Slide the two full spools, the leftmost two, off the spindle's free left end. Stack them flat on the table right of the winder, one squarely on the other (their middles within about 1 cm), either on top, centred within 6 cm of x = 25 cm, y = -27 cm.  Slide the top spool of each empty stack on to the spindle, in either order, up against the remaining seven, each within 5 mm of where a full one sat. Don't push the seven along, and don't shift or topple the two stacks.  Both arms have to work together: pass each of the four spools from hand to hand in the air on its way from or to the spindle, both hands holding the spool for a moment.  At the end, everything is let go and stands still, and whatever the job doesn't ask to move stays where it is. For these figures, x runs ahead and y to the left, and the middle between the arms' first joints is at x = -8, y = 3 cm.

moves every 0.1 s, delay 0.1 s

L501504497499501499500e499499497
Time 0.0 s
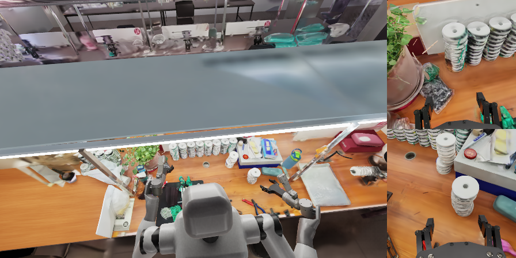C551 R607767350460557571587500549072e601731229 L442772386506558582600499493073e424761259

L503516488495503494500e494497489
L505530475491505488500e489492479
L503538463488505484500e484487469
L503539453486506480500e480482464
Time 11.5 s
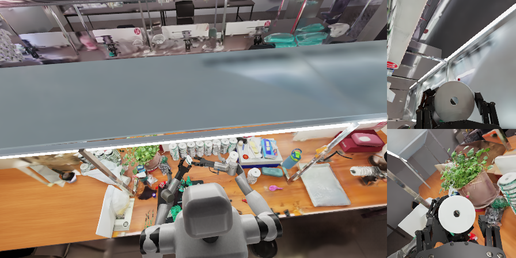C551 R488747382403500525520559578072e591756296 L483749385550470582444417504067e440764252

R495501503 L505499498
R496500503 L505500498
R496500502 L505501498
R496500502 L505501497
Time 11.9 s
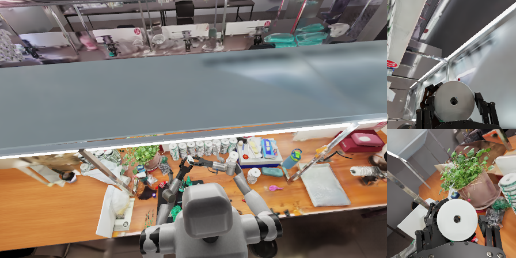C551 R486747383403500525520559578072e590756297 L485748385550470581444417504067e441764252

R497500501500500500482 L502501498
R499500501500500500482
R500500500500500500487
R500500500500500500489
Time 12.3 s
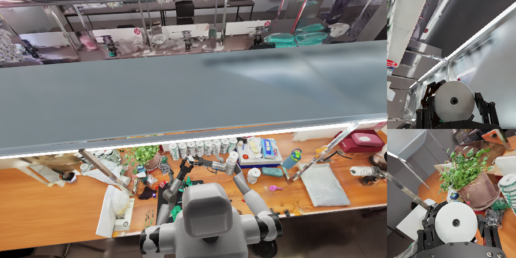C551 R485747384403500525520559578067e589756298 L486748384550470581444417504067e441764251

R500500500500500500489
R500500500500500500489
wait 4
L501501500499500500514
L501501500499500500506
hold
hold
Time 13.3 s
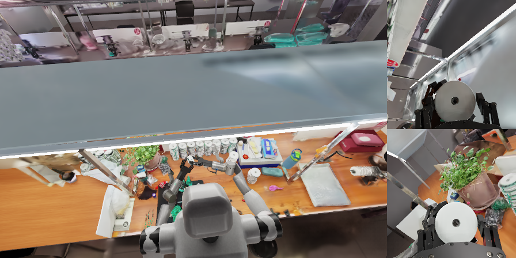C551 R485747384403500525520559578067e589756298 L486749384550470582444417504071e441764251

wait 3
R501498500 L498500499
R503498500 L497501499
R504498501 L496503499
R504498501 L495504499
R504497501 L495504499
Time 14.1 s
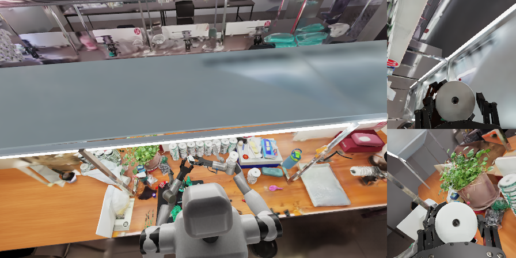C551 R486747384403500525520559578067e590756298 L486749384550470582444418504072e441764251

R504497501 L495503500
R504497501 L495503500
R504497501 L495503499
R504498501 L495502499
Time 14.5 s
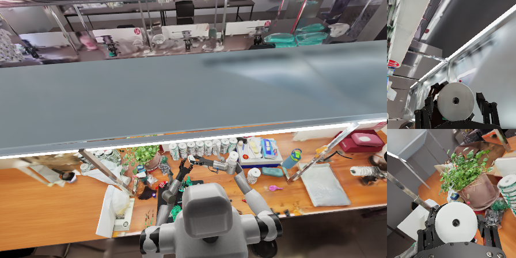C551 R487746384403500525520559578067e590756298 L484750383550471582444417505072e440764250

R503499501 L497502500
L498501500
hold
hold
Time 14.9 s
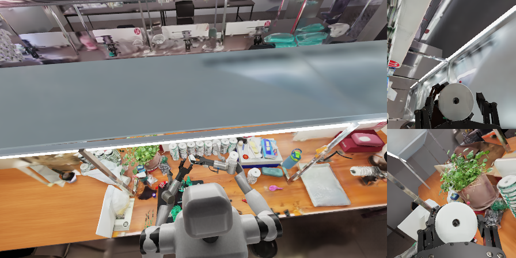C551 R488745384403500525520559578067e591755298 L484751383550471582444418505072e440764249

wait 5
L495505496500499502500e498498495
L483519484500497507500e491493481
L470534467499496514500e482485464
L462545450498497520500e475475451
L462547437498499523500e470465446
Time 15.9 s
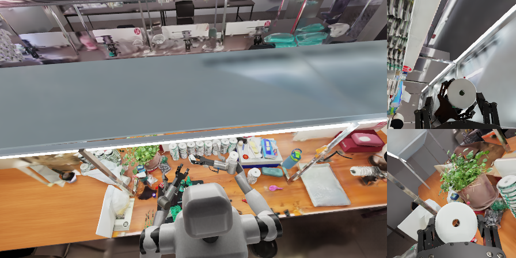C551 R488745384403500525520559578067e591755298 L475760374550478584456410503072e435759241

L468543429498503524500e468457447
L477535427497508523500e469453454
L485526432497511520500e473454464
L492517445497511515500e479462475
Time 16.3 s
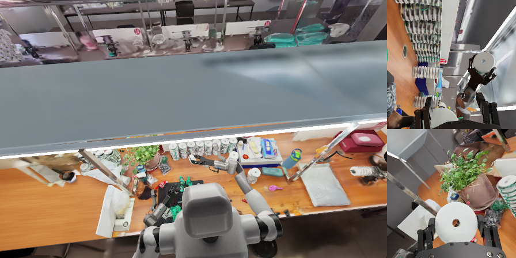C551 R488745384403500525520559578067e591755298 L465776346560498580488401507072e424744222

L496510465498507508500e487475486
L499503486499503503500e494489494
L500500497
hold
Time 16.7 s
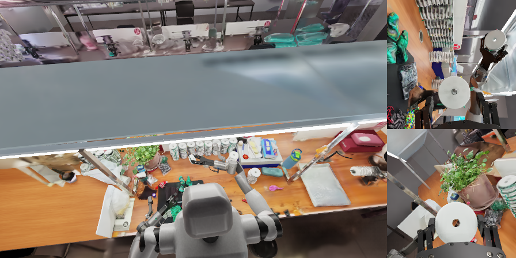C551 R488745384403500525520559578067e591755298 L463779334566507575499400510072e419735216

hold
hold
R505506501500501499490e502500496
R521522502501505495490e508500486
R543546502501509489490e517499471
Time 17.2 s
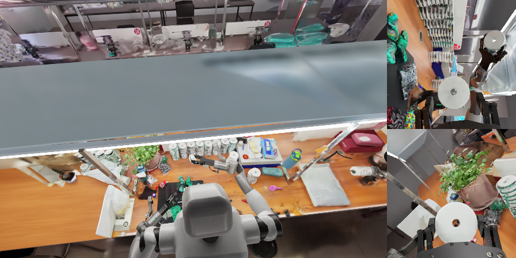C551 R489747385404501527522558578067e592755296 L463779334566507575499400510072e419735216

R564565497501512483490e525496459
R580577490501512477490e530490451
R591581478501510472490e533483447
R597578468502507469490e534476446
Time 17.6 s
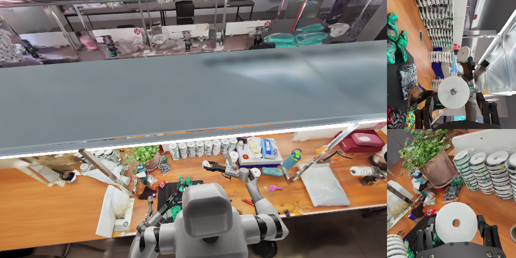C551 R516773384412525541548545575067e602752281 L464779334566507575499400510072e419735216

R597570458501503468490e533469449
R591558453500499468490e530465456
R581545454500496470490e526464464
R566532459500494474490e521466474
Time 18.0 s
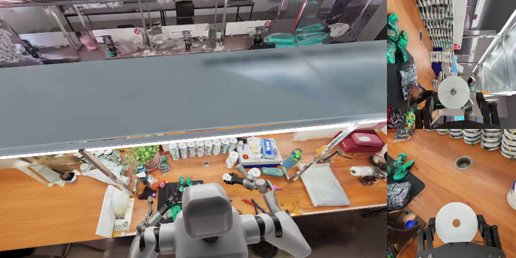C551 R555798370433559545564515575067e615741264 L464779334566507575499400510072e419735216

R548521467499494480490e516473482
R528511479499496489490e509483490
R510505490499498496490e504493496
R502502496
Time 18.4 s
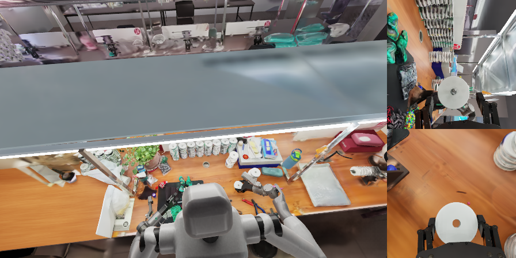C551 R572805360445573541561500579067e621732257 L464779334566507575499400510072e419735216

hold
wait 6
R498504502 L505500501
R496508503 L511500501
R495510504 L514500502
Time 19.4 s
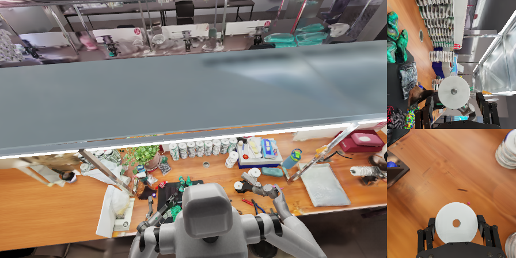C551 R572807359446574541560500580067e621732258 L465779334566507575499401510072e419735216

R494510505 L514499503
R494510505 L513499503
R494509505 L514499503
R495509504 L513499504
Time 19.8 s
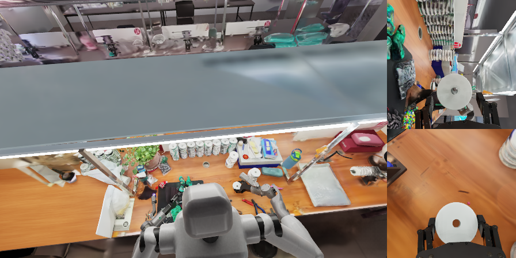C551 R570811361446574540560500580067e619734260 L470780335566507575499401510072e421737216

R495509504 L512499506
R496509503 L510500508
R497508503 L509500510
R498508502 L508500511
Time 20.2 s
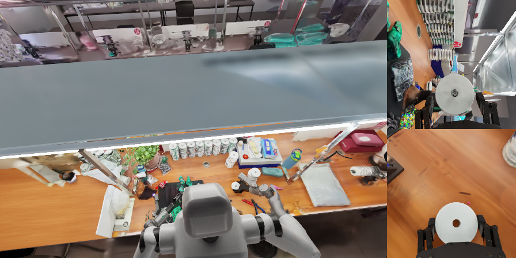C551 R568814362446574540560500580067e618736261 L474780337566507574499401510072e423739217

R498507502 L507500511
R499504501500500500514 L504500507500499500482
R499501501500500500507 L501500504500499500482
R499501501500500500505 L500501501500500500487
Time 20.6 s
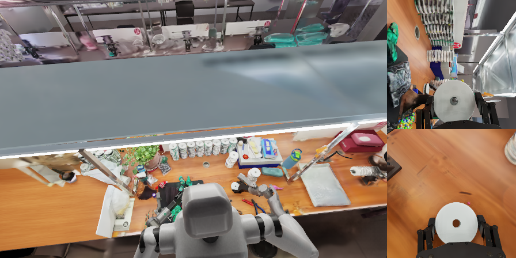C551 R568816362446574540560500580069e618737262 L476780340566507575499401510067e424742219

L500501501500500500488
L500501501500500500488
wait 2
R500495500 L495501501
R500489500 L490501501
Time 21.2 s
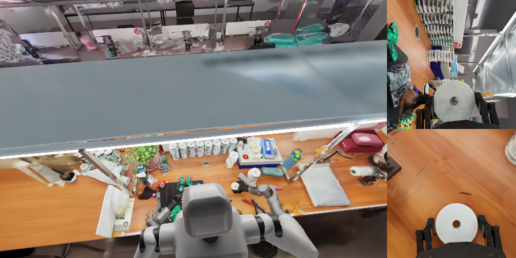C551 R568816362446574540560501580071e618737262 L476780340566507574499401510067e424742219

R501486500 L485501500
R501486500 L484501500
R500491500 L488501501
R500492500 L489501501
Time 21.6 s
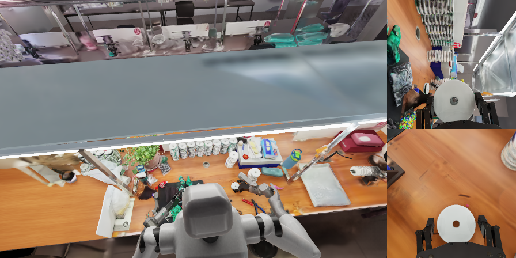C551 R568812362446574541560500580071e619736261 L473780340567507574499401510067e422741219

R500491499 L487501501
R501491500 L487501501
R500492500 L488501501
R500492500 L488501501
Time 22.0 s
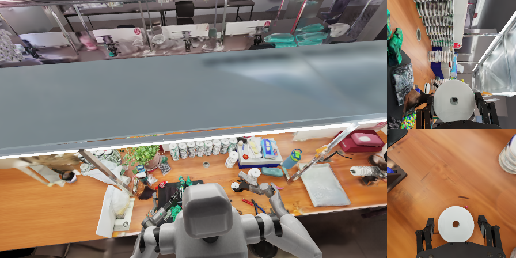C551 R568809362446574541560500580071e619735261 L470780339567507574499401510067e421740219

R500492499 L490500501
R501493499 L491500501
R500490500 L492497499
R500487500 L490495498
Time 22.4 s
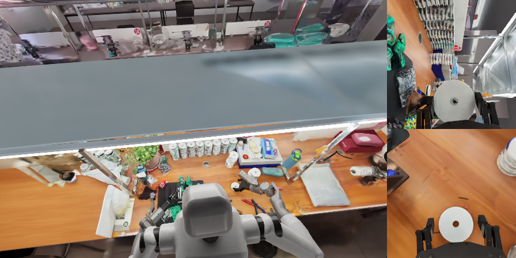C551 R568806362446574541560500580071e620734260 L466780340566507575499401510067e420739219

R500486500 L492490499
R501487499 L496487500
R501492500 L499492499
R500497500 L500497499
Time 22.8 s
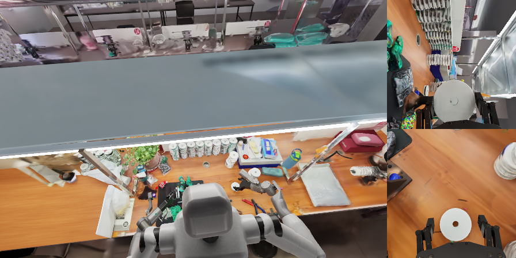C551 R568801362446574541560500580071e621732259 L463776340566507575499401510067e418737218

hold
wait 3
L500498505501498498490e503504502
L501494521501495494490e509515508
L504487541502491487490e517530518
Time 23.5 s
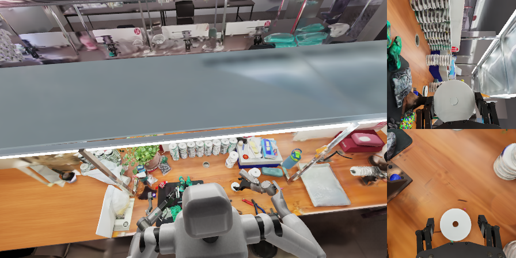C551 R568801362446574541560500580071e621732259 L463775341565506576497401510067e420739219

L509479557503490482490e524540530
L517472566503491478490e529544540
L525463569502494476490e531543549
L533457564502498476490e531537553
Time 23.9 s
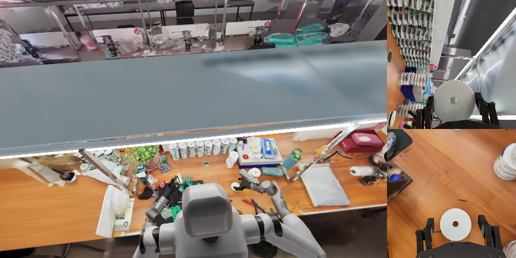C551 R568801362446574540560500580071e621732259 L467767363554488584470405506067e428753231

L537455555503501478490e528528552
L534461542502503483490e522519544
L524474526501503490490e514511530
L511488511501502496490e506504514
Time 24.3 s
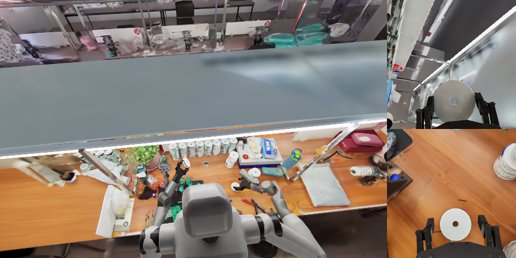C551 R568801362446574540560500580071e621732259 L479751383549472582445416504067e437763249

L503498503
hold
hold
hold
